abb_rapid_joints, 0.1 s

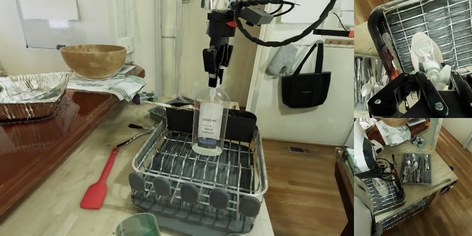R joints 9 -3 -3 -124 0 121 13, 522 56 288, 0 1 -100, 13 99 1, 30. Camera 384 611 454, 37 -82 -45, -91 -42 3
MoveAbsJ [8.9,-3.3,-3.0,-124.3,-0.1,121.1,13.4], vmax, fine, tool0;
g_MoveTo 29.8;

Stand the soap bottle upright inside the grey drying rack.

MoveAbsJ [8.7,-4.5,-3.0,-126.6,-0.8,122.4,14.8], vmax, fine, tool0;
g_MoveTo 0.1;
